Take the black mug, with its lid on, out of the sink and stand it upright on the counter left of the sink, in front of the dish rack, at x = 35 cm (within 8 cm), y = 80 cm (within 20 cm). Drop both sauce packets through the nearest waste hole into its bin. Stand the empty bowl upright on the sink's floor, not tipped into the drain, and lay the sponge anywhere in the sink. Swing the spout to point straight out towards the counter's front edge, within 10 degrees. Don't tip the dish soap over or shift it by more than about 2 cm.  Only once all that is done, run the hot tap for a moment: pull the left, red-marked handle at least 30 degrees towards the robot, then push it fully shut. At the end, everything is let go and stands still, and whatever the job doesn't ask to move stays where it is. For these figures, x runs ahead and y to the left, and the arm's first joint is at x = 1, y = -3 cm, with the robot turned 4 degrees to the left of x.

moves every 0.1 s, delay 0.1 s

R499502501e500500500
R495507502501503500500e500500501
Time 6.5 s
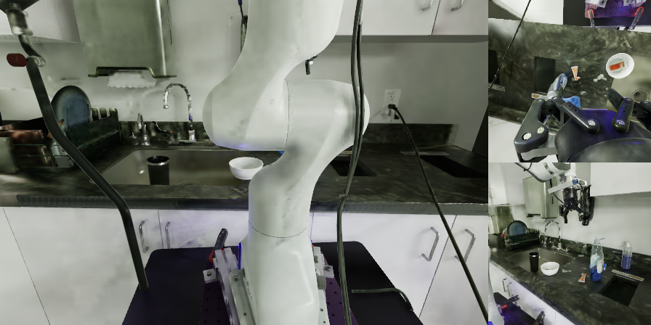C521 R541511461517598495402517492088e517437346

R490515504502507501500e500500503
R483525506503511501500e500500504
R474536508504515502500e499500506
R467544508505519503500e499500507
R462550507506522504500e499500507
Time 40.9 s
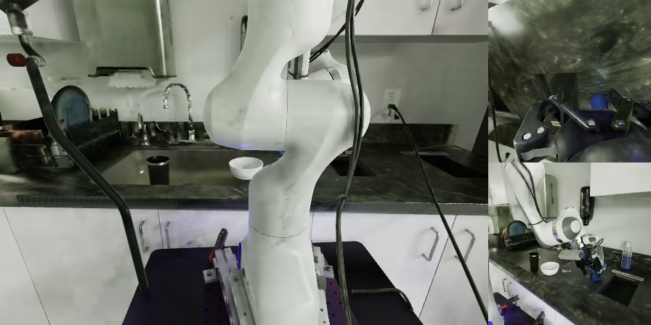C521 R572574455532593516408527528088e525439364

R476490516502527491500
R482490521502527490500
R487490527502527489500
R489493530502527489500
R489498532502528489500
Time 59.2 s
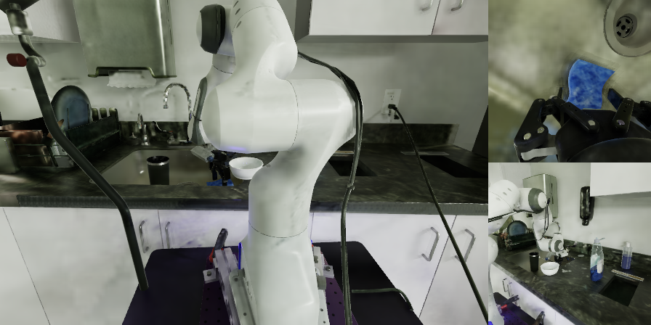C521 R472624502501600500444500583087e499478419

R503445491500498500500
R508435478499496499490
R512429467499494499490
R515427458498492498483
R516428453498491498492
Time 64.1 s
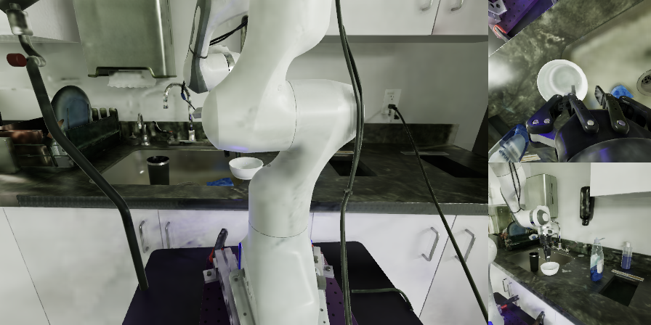C521 R490576456514599492415516550044e510440371

R502518503
R502514504
R502513504
R503514504
R503515504
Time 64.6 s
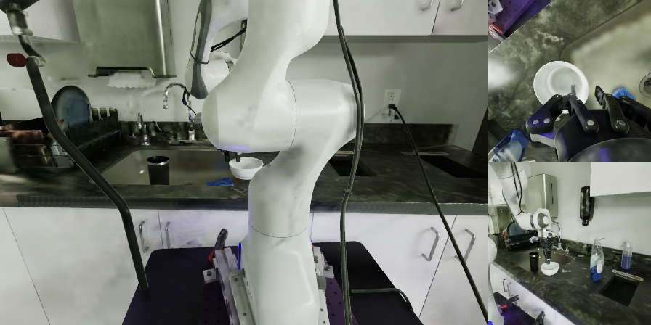C521 R490580456513599492415516550044e509441373

R503514503
R503511504
R503509504
R503507504
R502506504
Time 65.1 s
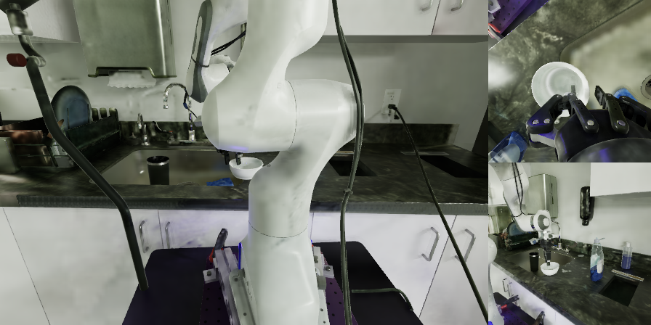C521 R490582456513599492415515550044e509441375

R502506504
R502505504
R501504504
R500502504
R500500504
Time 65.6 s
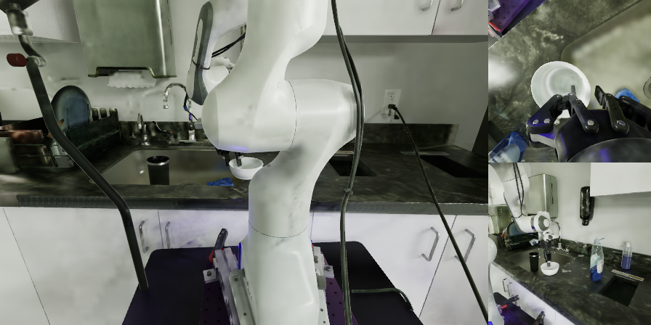C521 R491583456515599492415517550044e509441376

R500499504
R500499502
hold
hold
hold
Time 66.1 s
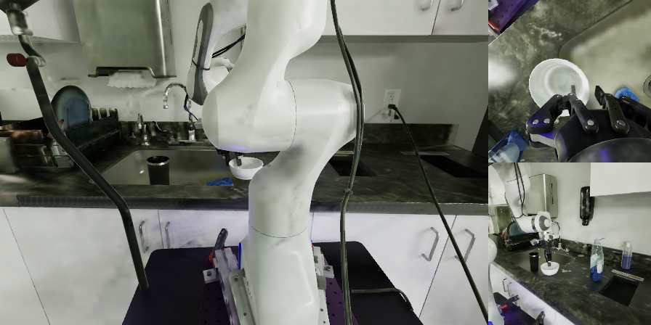C521 R491583457515599492415517550044e509442377

hold
hold
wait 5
R501499499500500500460
R500499500500500500460
R500499500500500500460
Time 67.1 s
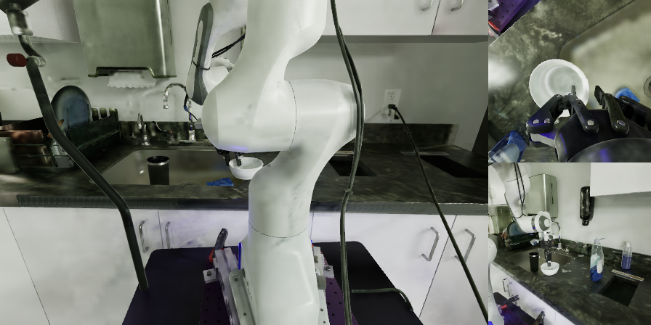C521 R491583457515599492415517550026e509442377

R500499500500500500474
R500499500500500500489
R500499500500500500492
R500499500500500500492
R500499500500500500492
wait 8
R499487500
R499476500
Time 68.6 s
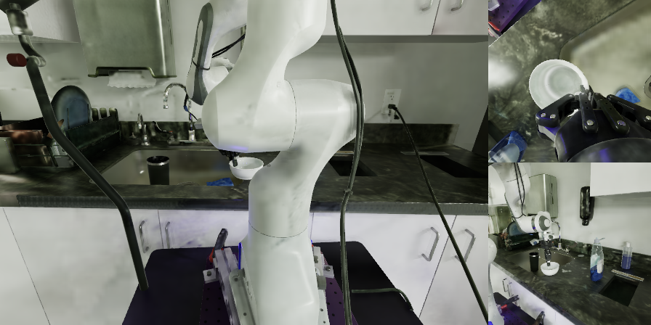C521 R491583457515598491415517550009e509442376

R494472501
R489472502
R479483502
R471496502
R465499503
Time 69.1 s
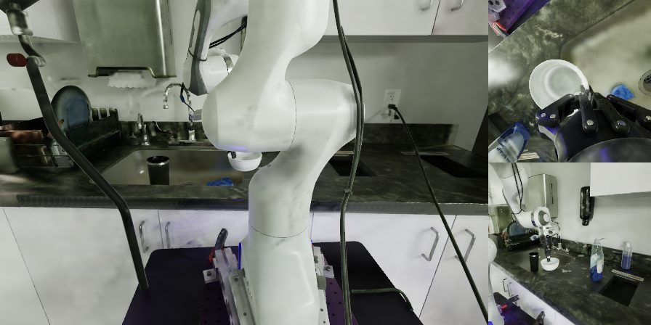C521 R488576459517598492415518550009e509441374

R461498504
R462503506
R465509508
R468524509498502502492
R470536509498502502492
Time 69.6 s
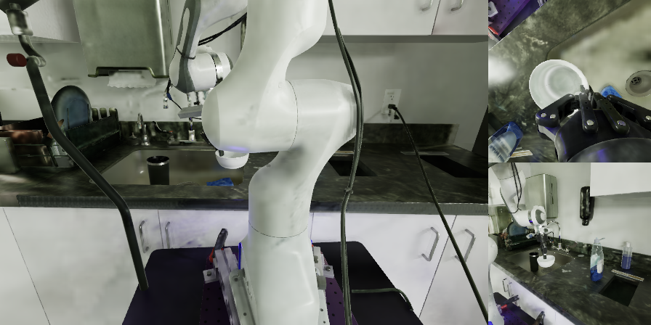C521 R477576460517598493415518550009e506442377

R471543510
R472549512
R474551513
R476552514
R482539512
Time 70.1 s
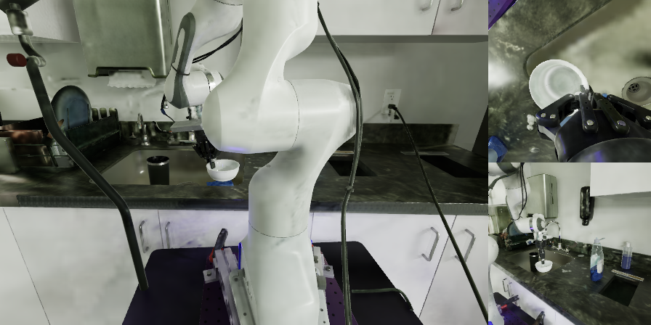C521 R469591462515598490416518551009e502448389

R483539511
R485540511
R485541511
R489533509
R492531508
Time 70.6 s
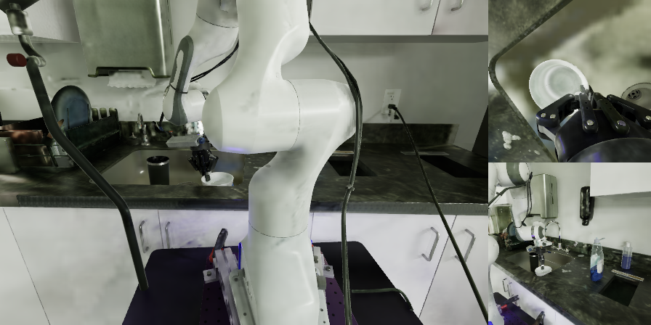C521 R464604464515598490416518551009e498456399

R495528507
R497526506
R498525505
R498519505
R498517505
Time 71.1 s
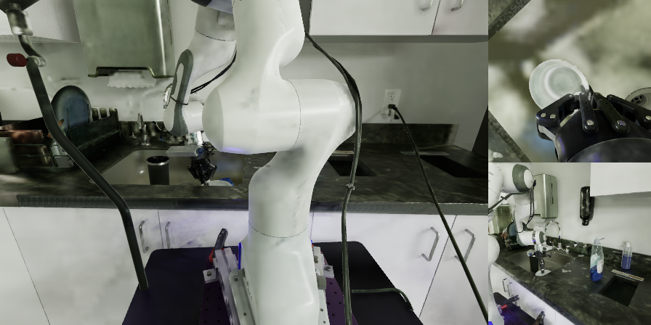C521 R463612464515598489416518551009e496460404

R498515505
R499515504
R499516503
R499516503
R499516503
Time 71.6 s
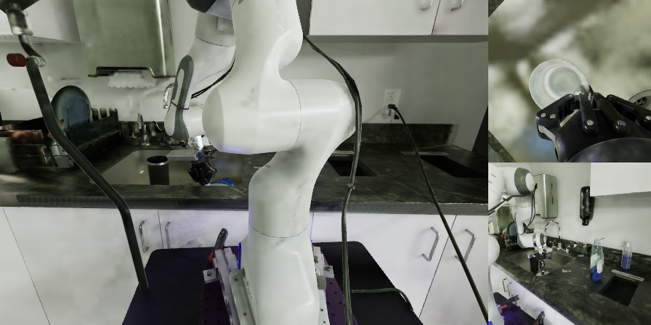C521 R463615465515598489416518551009e495463406

R499513504
R499510504
R499508504
R499506503
R499506503
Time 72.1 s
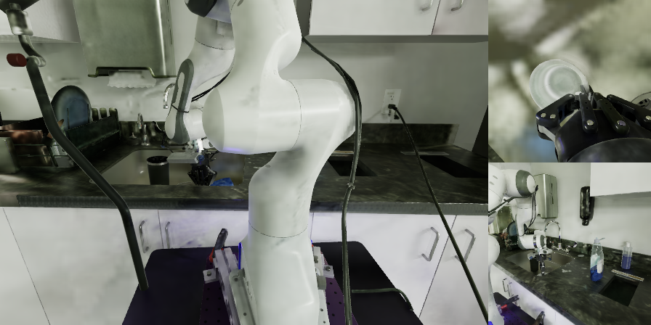C521 R463617465515598490416518551009e495464407

R499505501
R499504500
R500502500
hold
hold
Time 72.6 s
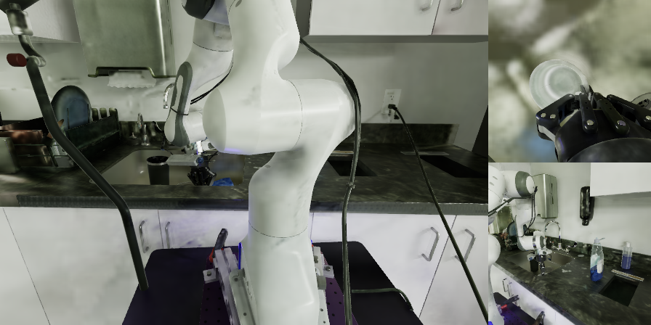C521 R462618466515599491415517551009e493465407

R501499500500500500531
R500499500500500500531
R500499500500500500531
R500499499500500500519
R501500499500500500506
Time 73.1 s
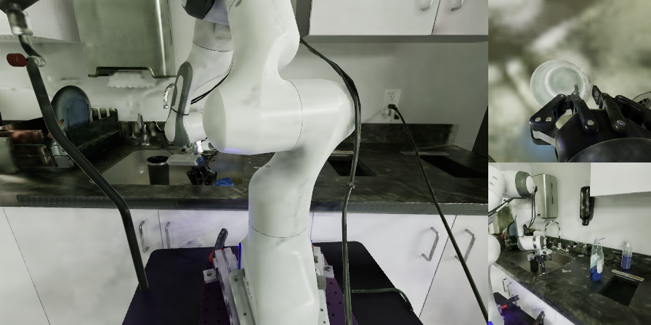C521 R462618466515599492415517551040e493465407

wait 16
R498487501
R496474502
R495464503502494502500
R495457500504488503500
R497461496506481505500
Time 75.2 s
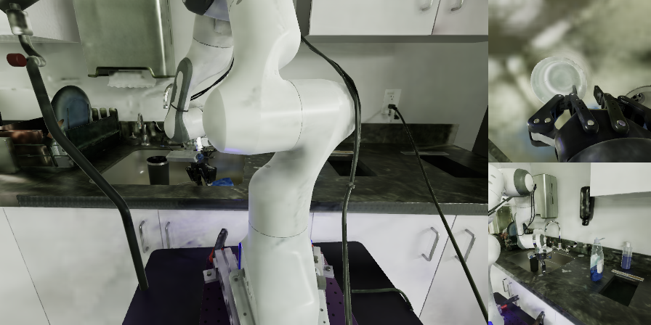C521 R461612468514599495414514548040e495461404

R499467494508476506500
R500476494509474507506
R501481493509474507506
R500484495509474507507
R498484497509474507500
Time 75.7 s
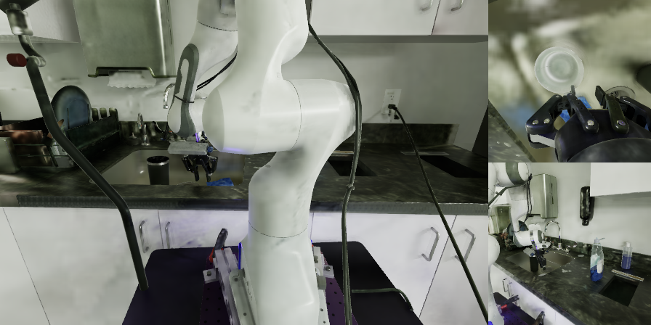C521 R460603468505599511402502522046e499454397

R495484499509473507500
R493484500509473506500
R491484502510473506507
R489484504510474506507
R486485505510474506510
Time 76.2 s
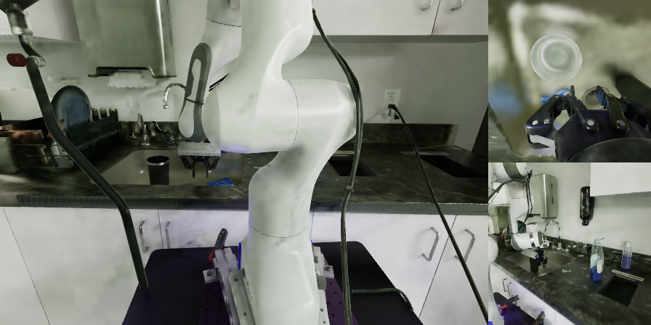C521 R457599469489597523401492489054e503452395

R485485507511474506500
R483486508511474506507
R481488510511474506500
R478490511511474506508
R476492513511474506500
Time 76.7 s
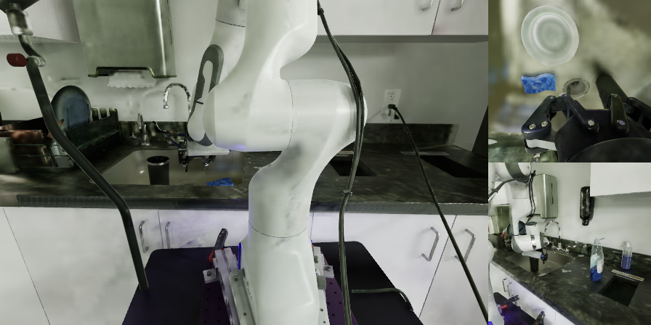C521 R451593470472591531411488456061e509452397

R475494514510474507508
R473495517510474507505
R471494522511475508509
R470493525511475509505
R468493525511475509518
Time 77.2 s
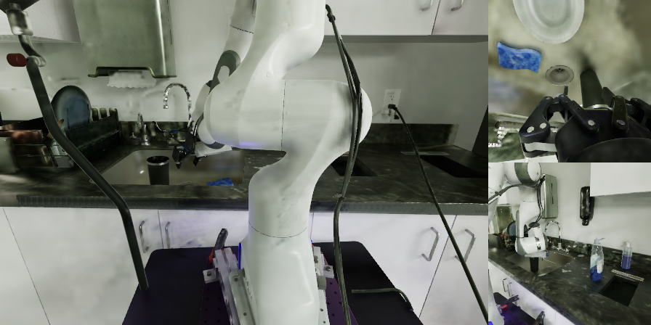C521 R443589471456585530431489428074e519457403

R468492526512475509513
R470493527511477509513
R474494527510480508500
R476494526508484507500
R482495524506489506500
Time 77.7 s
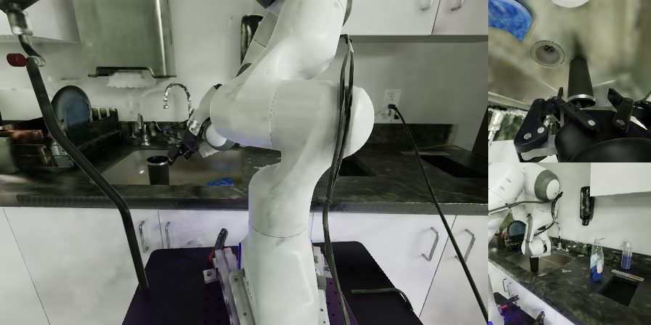C521 R433586473441577524456494410087e534468411

R485495522505491505500
R487495520505492504500
R487494520505492504500
R488494520505492504500
R489494520504492504500
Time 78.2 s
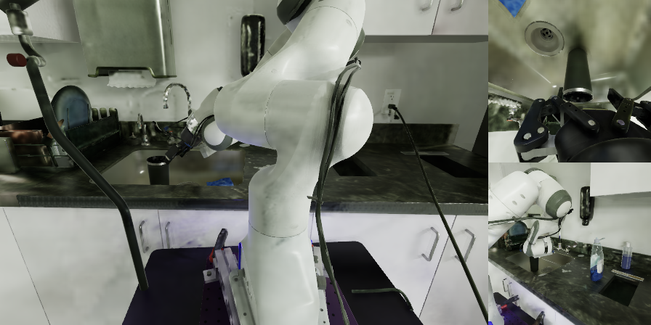C521 R429585475435573520467498406087e545479415

R491494519504493504500
R494495518502496504500
R497496517501499503500
R499497516
R499497515
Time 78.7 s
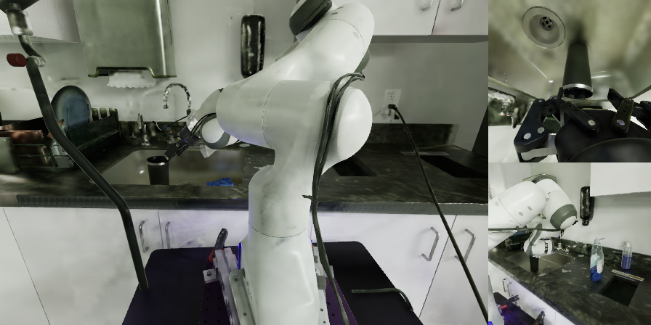C521 R427585476432571518473499404087e551486416

R500496515
R500497513
R500499508
R500501503
hold
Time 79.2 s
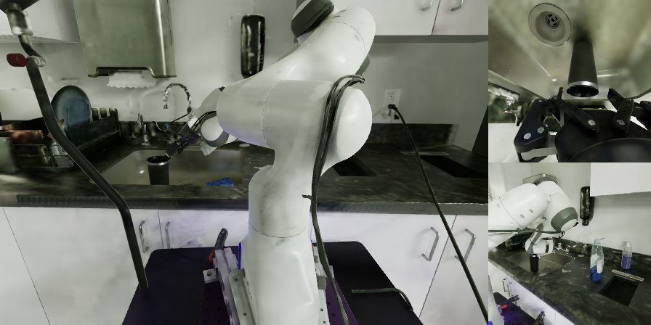C521 R427584480432571519473500404087e552487417

hold
hold
hold
hold
hold
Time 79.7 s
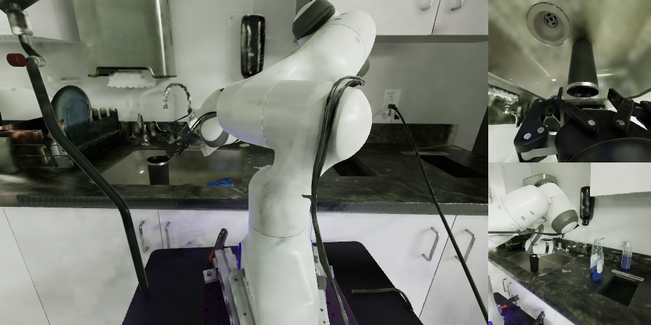C521 R426584480431570519473499404087e551489418

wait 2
R497507500
R492514500
R487521501
R483525503
R481523506
R482520507
R484516508
